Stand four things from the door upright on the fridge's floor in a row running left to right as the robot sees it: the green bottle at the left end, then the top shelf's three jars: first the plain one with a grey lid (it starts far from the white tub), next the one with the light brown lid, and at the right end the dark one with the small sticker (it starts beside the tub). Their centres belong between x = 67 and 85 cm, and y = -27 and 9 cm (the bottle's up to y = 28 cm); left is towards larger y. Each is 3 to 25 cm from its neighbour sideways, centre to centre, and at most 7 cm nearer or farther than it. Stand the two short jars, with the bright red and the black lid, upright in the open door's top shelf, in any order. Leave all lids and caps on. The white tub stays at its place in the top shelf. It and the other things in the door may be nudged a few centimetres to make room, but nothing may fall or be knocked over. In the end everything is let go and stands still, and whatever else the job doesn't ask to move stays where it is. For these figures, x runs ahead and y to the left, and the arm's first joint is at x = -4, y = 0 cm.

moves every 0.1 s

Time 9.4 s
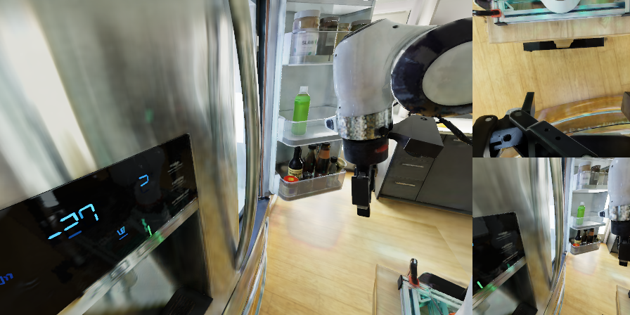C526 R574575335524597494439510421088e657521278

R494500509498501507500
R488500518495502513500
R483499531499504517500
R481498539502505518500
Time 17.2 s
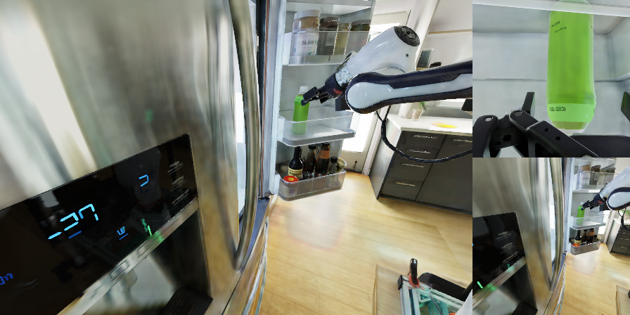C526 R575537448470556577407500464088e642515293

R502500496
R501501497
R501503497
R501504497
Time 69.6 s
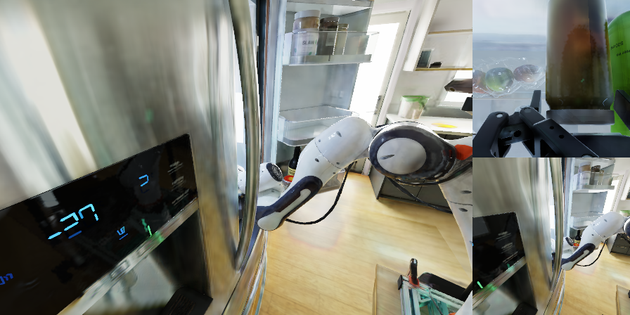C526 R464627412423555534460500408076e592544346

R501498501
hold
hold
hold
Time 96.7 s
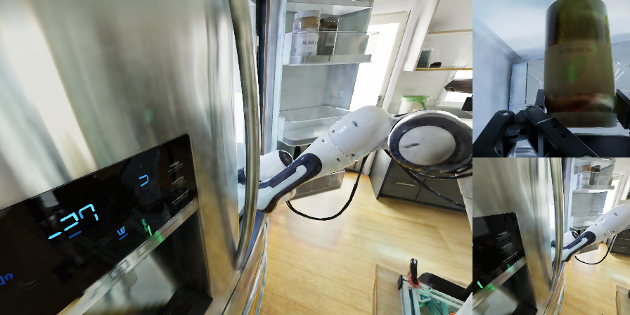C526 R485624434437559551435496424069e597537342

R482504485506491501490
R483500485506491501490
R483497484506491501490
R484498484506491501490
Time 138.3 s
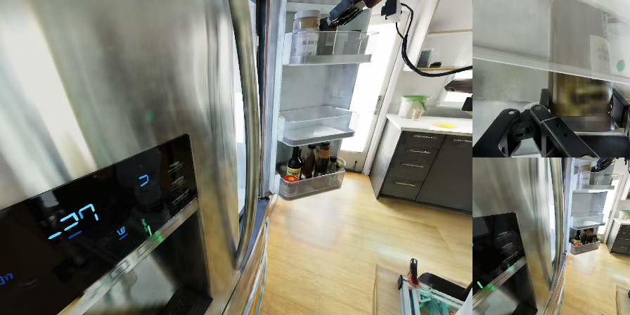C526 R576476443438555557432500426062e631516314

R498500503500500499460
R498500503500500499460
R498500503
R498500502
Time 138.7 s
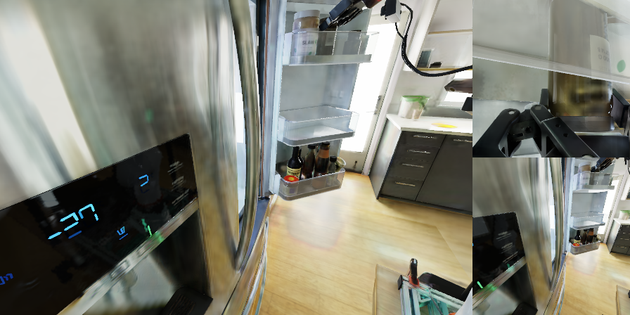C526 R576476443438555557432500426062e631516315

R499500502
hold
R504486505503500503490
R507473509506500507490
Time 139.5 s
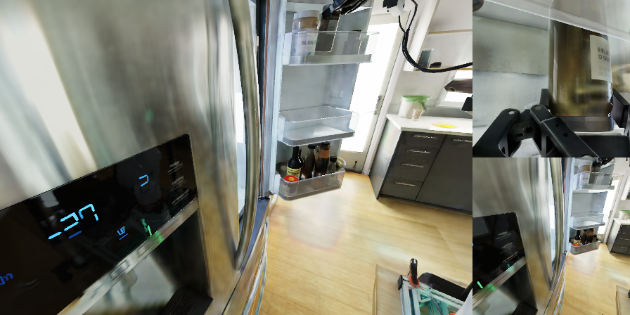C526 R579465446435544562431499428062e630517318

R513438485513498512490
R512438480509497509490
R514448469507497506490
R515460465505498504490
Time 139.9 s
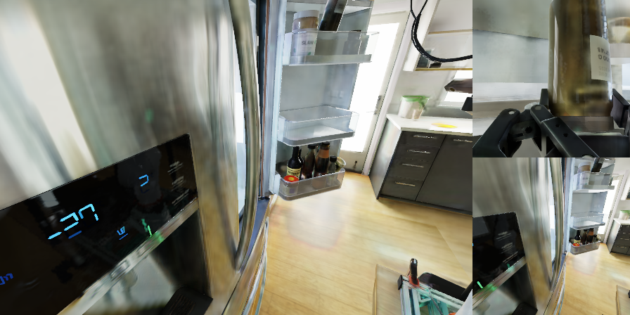C526 R582451441432535564432501427062e630517319

R512472464503499503490
R510482471501499503490
R511488469500499503490
R511490469500499503490
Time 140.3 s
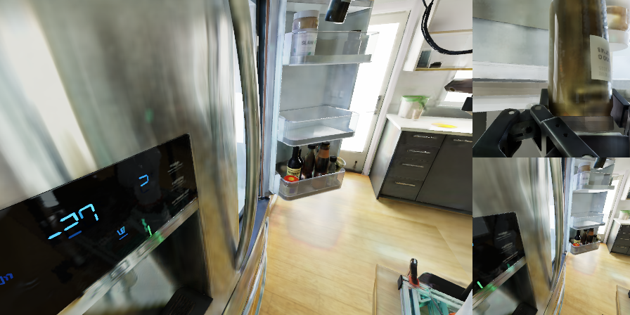C526 R584446436433534566431502428062e631517317

R511492469500498503490
R510494469500497504490
R509496471500497504490
R508497474500497503490
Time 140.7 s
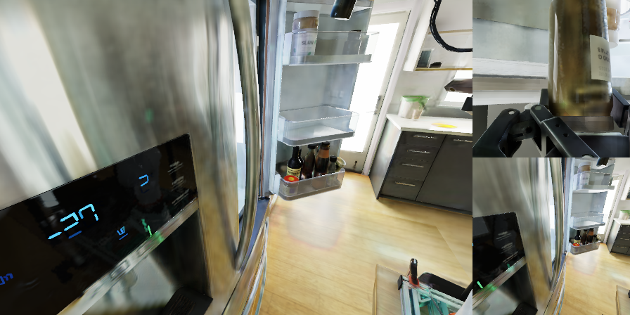C526 R586445431433534566431502428062e633516313

R507497475501497503490
R506497476501498503490
R506497477501498504490
R505496479501498504490
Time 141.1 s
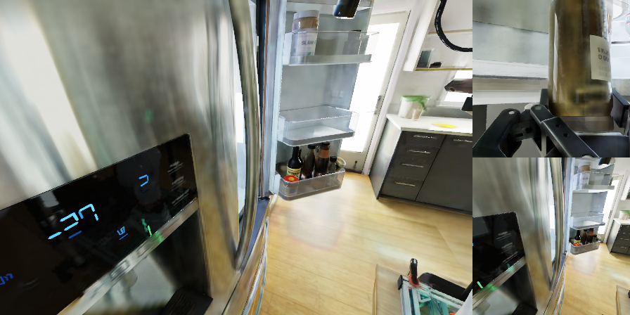C526 R587445428433534565431502428062e635516310

R504495482501498504490
R504496485501498504490
R503496487501498504490
R502497488501498504490
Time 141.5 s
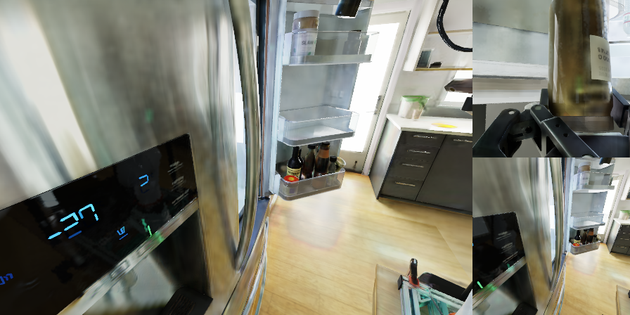C526 R587445427432534565431501428062e636515308

R502496488501498504490
R503497488501499503490
R503500491
R503503495
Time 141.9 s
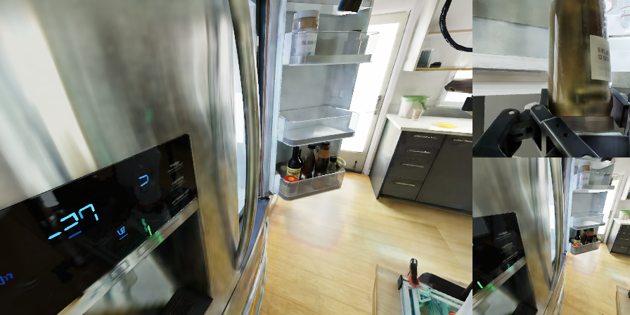C526 R587442423431531565432501427062e638515306

R501506500
R500505505
R499503506
R498500505
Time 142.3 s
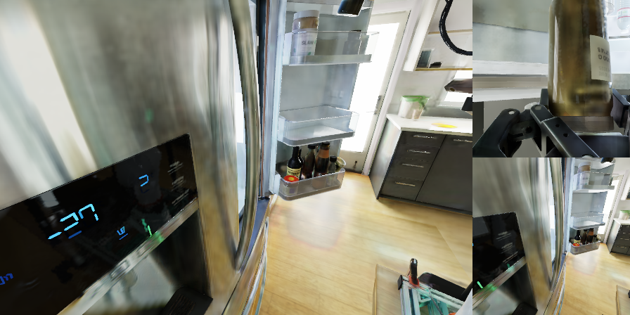C526 R588444423430532564432499426062e639515304

R499498503
R500497502
R500497503
R489502493499499498490
R478507484498499497490
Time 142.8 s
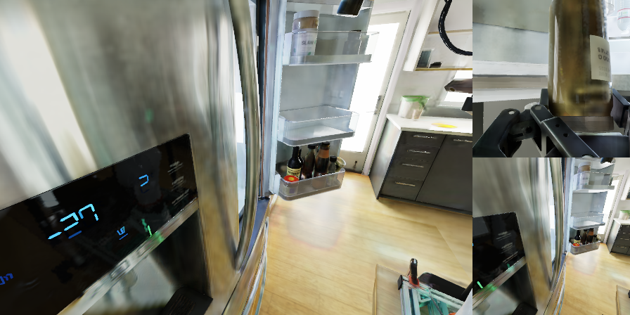C526 R586445423430532564432500426062e639515303

R468511475497498496490
R473510475497498497490
R474514473496497498490
R476519474495497498490
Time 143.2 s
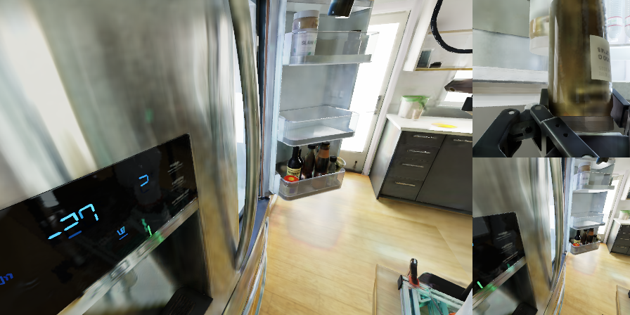C526 R576447417431537562434501425062e638515301

R473523473495497497490
R478521478496498497490
R476523479496498497490
R474525481496499497490
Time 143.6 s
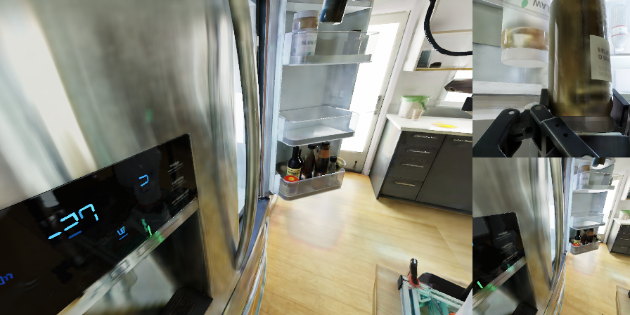C526 R567451411431541559436502424062e638515298

R471529481495499497490
R478524485496499498490
R477527486496499498490
R477529489496500498490
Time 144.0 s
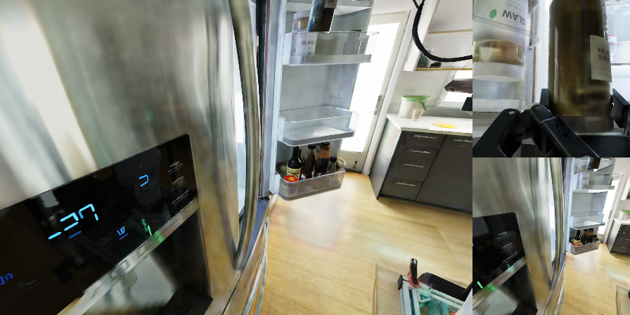C526 R557458407431545557437501422062e638515295

R474533489496500497490
R480528490496500498490
R480530492496500498490
R480531494496501498490
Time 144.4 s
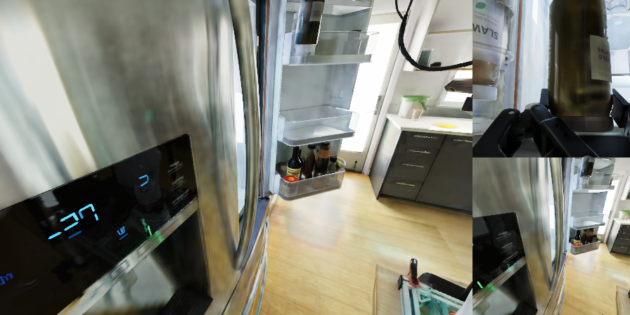C526 R548465404432549554438501421062e638515293

R477535496496501497490
R483529497497501498490
R483531498497501498490
R483532501497502498490
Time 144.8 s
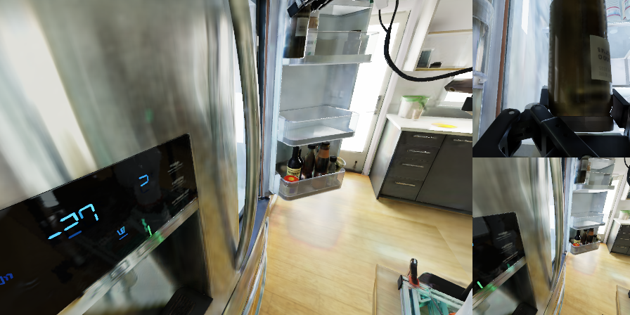C526 R539474403433552553439501421062e637515293

R481537502497502498490
R486530502497502498490
R485532504497502498490
R485533507497503498490
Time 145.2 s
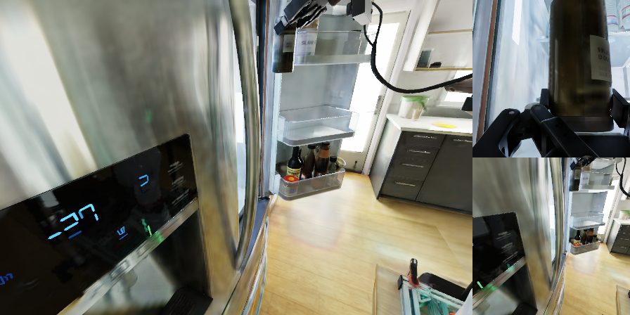C526 R531483403434554552439501421062e636515292

R482537510497503499490
R486530510498503499490
R485533513498503499490
R485534515498503499490
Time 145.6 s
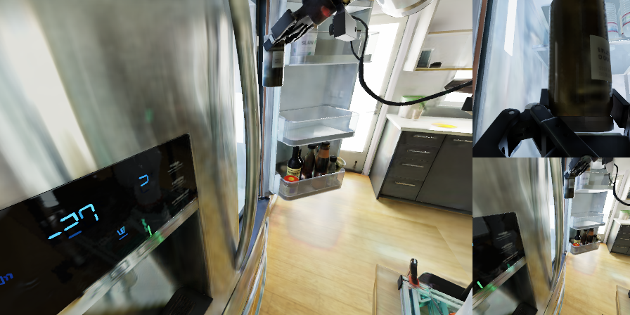C526 R525492404435555552438501422062e635515292

R483538517497503499490
R487531516498503499490
R487533517498503499490
R487534519498504499490
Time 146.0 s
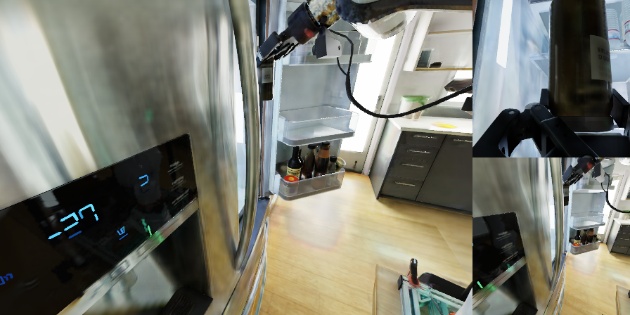C526 R518502406436557552438501422062e634515293

R486538520498504499490
R490531518498503499490
R490533519498503499490
R490534521498504499490
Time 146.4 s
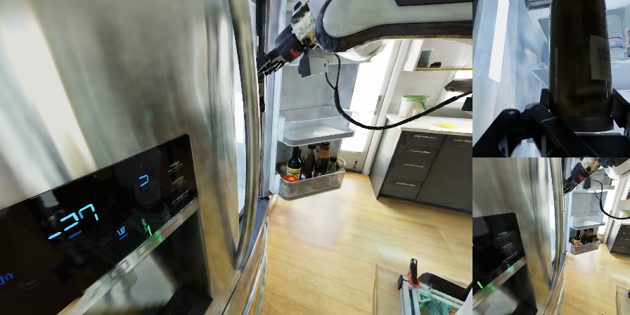C526 R513512409437558552437501422062e631515296

R489538523498504499490
R492531520498504499490
R492534521498504500490
R493535523498504500490
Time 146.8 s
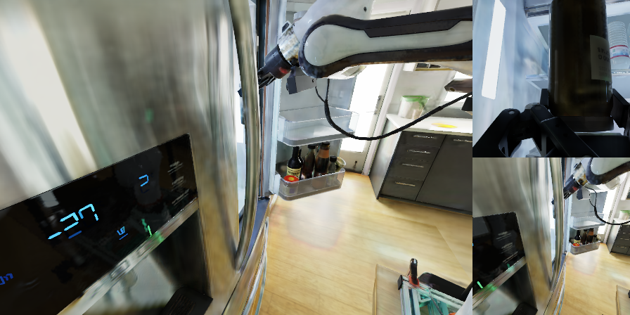C526 R507522412438558553436501423062e628515298

R493539524498505500490
R496532522498504499490
R496534523498504499490
R496535524498504500490
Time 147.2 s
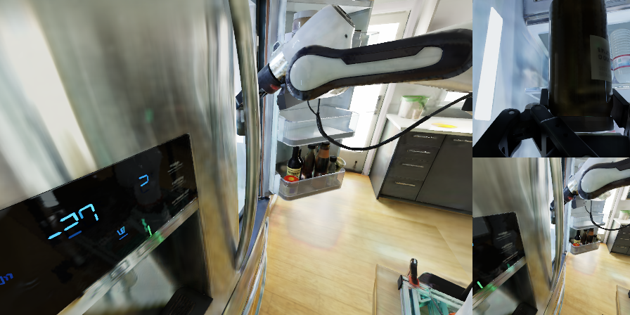C526 R503533416439559553435501424062e625515302

R495539526499505500490
R498532523499505500490
R498535524499505500490
R499536525498505500490
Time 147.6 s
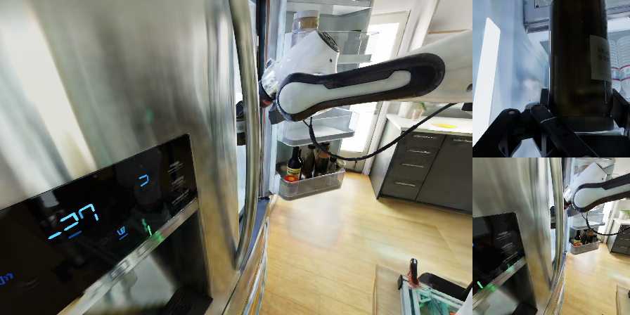C526 R500543420440559554433501425062e622516306

R500540527498505500490
R502533525499505500490
R502535526499505500490
R503536527499505500490
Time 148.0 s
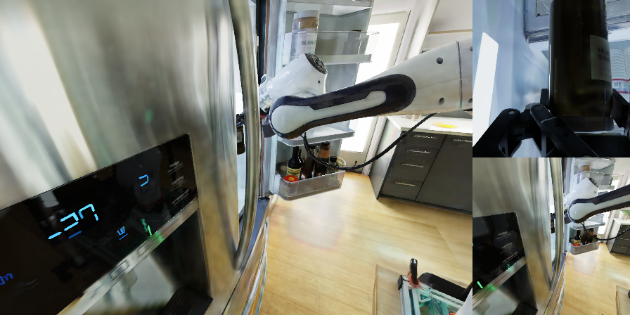C526 R497554424441559555432501427062e618517310

R503541529499505500490
R505533527499505500490
R507535529499505500490
R508536530499506500490
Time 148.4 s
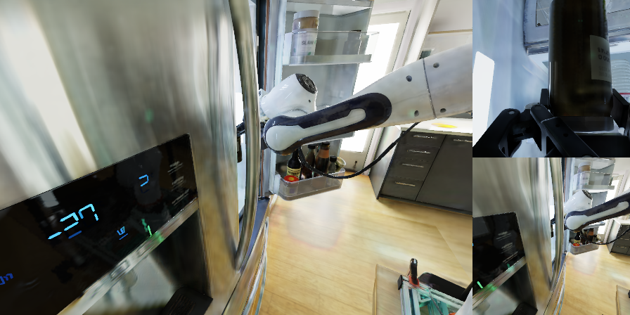C526 R494565427441559556431500427062e614518315

R509540533499506500490
R511533530499506500490
R512536531500506500490
R512537532500506500490
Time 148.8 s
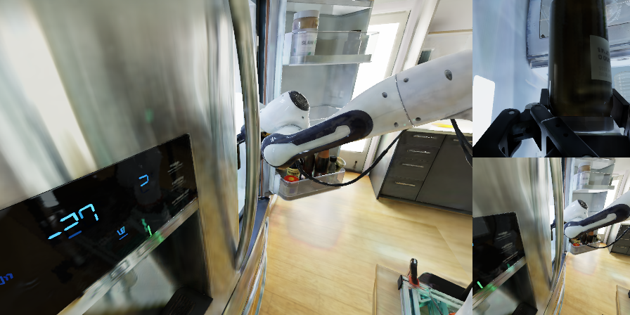C526 R493576431442558557430500429062e611521320

R512542533500506500490
R512534528499505500490
R511536528499505500490
R512537528500506500490
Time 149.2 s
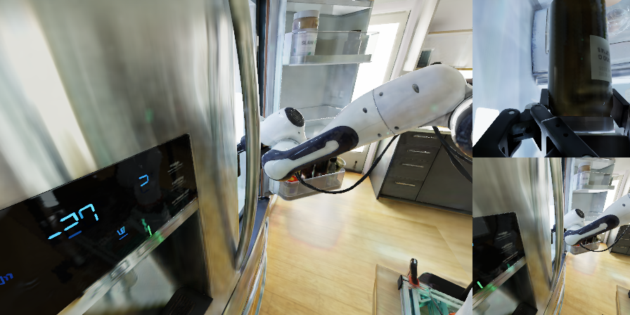C526 R492587436443558558428500430062e607524325

R512540530500506500490
R513533528500506500490
R513535528500505500490
R514536530501506500490
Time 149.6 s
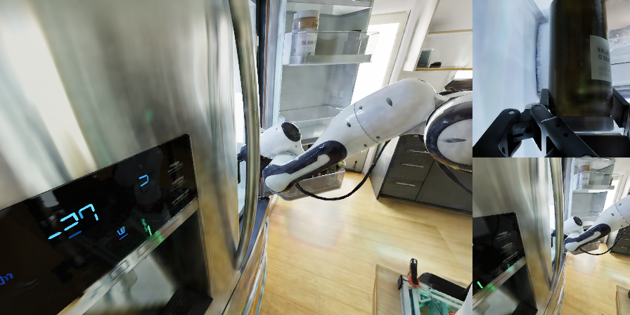C526 R492598439443557560427499432062e602527329

R515540532501506500490
R515539528500506498490
R515552527499505497490
R517565528498505495490
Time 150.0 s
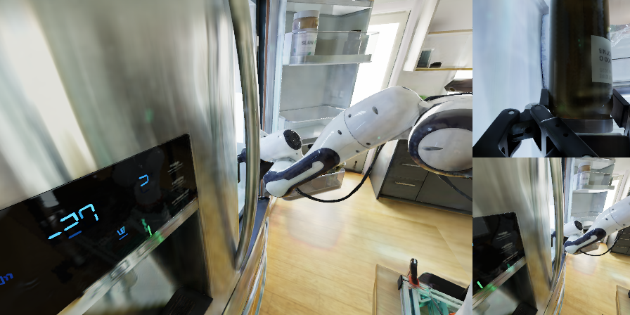C526 R492599443441550563426498433062e598530330

R518564525497505494490
R519571524496505492490
R519571519494505490490
R519570514493505489490
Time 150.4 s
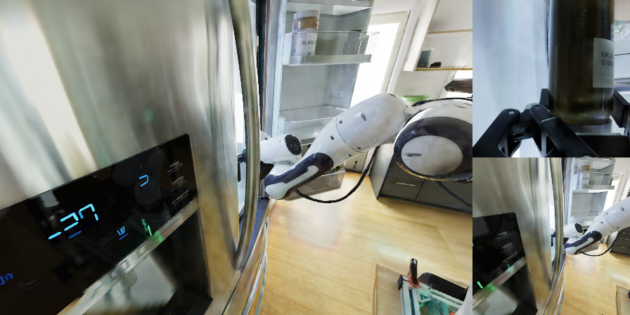C526 R493599447440546566425497433062e595532333

R518570510492505489490
R518578509492505489490
R517577506491504490490
R516576505491504490490
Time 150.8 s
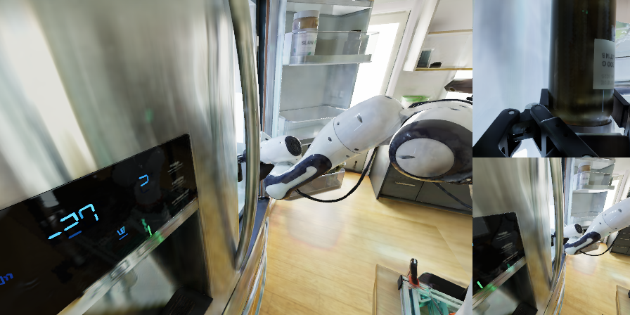C526 R494600450441545567425499434062e594534334

R514575502490504490490
R512573500490504490490
R511564503493504493490
R512540510496504497490
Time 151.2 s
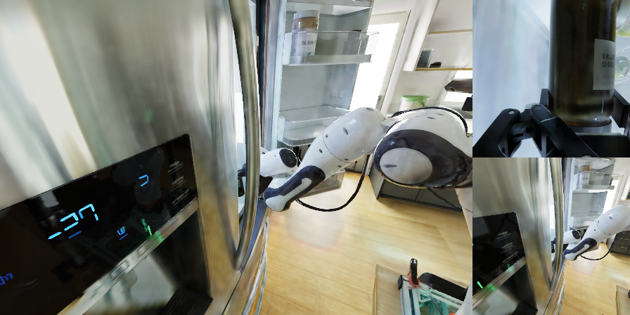C526 R494622446445555562425500434062e590538336

R514514516499504499490
R514500519501504501490
R514494521502504501490
R514495522502505502490
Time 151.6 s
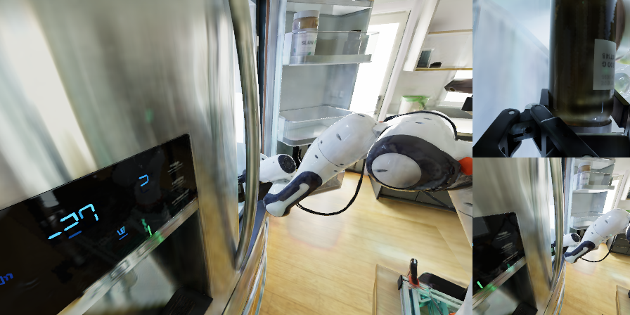C526 R495627446446557562425500434062e588540337

R514497522502505502490
R512499521502504502490
R511499520502504501490
R511503519502504501490
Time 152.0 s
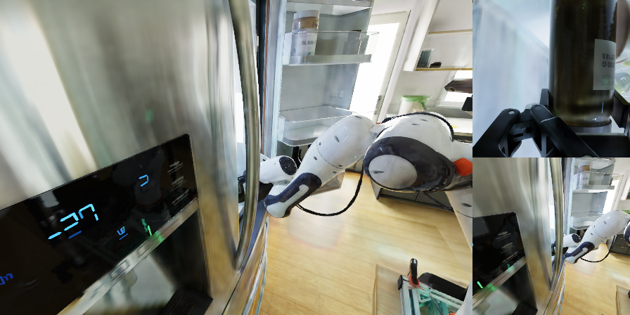C526 R495628446445556562425499434062e587541338

R512504519501504500490
R512504519501505500490
R512504518501505499490
R512504518501505499490
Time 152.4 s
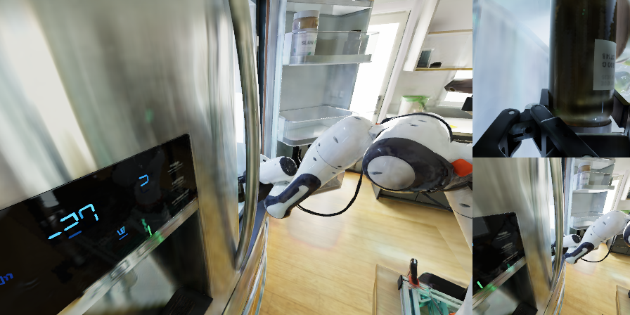C526 R495628447444555563425499434062e587541338

R512504518500505499490
R513504518500505499490
R512504517500504499490
R510504513500503498490
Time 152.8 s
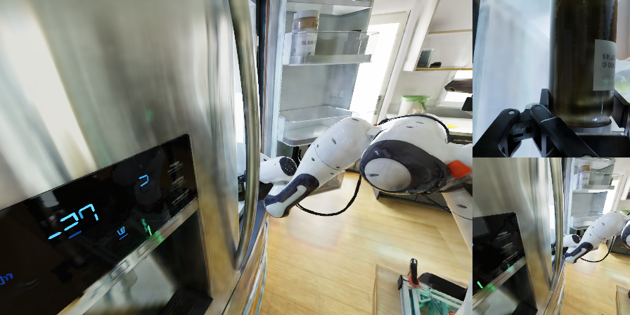C526 R497628450446554565423499436062e586542338

R507504507
R504504502
R502504499
R502504498
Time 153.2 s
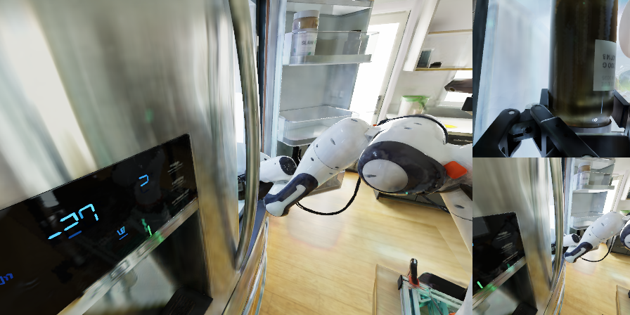C526 R498628452447554565422499437062e586543339

R502504498
R504504495
R506504492
R509504489
R512505486
R512505485
R513505483
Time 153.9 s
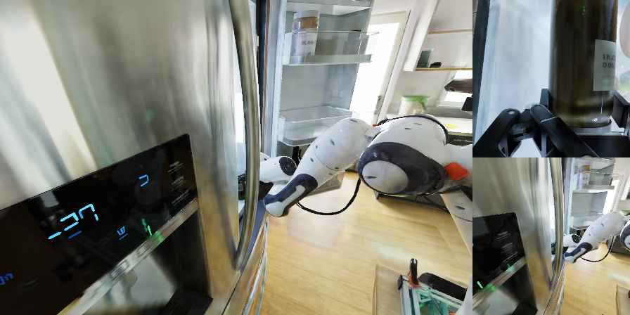C526 R498628451448554566422500438062e585542338

R515505481498499498490
R516505479498499498490
R517506477497499498490
R518506476497499498490
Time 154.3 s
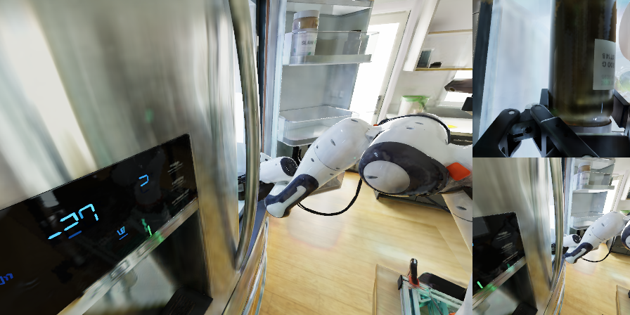C526 R499628451448554566422500438062e585542337

R517506477497499498490
R515506479498499498490
R513506480498498498490
R512506482498499498490
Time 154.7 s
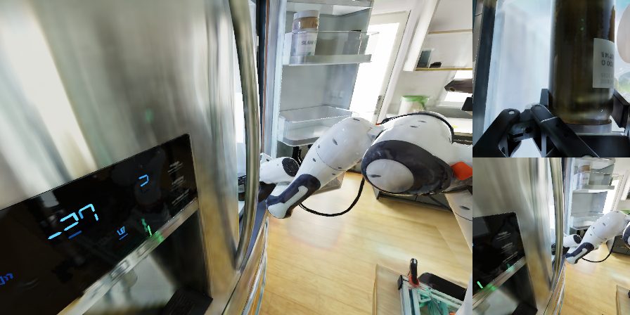C526 R500628449448554566422500438062e586541336

R511506482498499498490
R511506482498499498490
R511506482498499498490
R511506483498498498490
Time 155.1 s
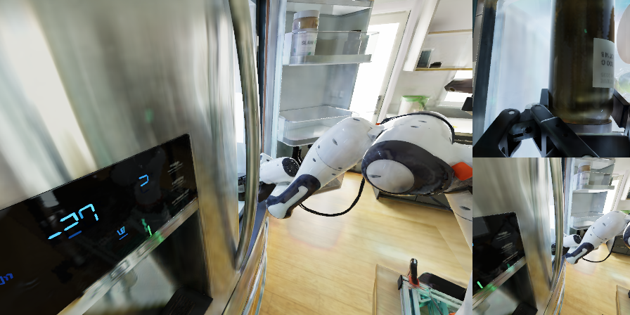C526 R500628449448554566422500438062e586541336

R511505483498498498490
R511506483498498498490
R513506480498498498490
R515506478498498498490
R516506477498498498490
R518506475498499498490
R520506474497499498490
R520506475497499498490
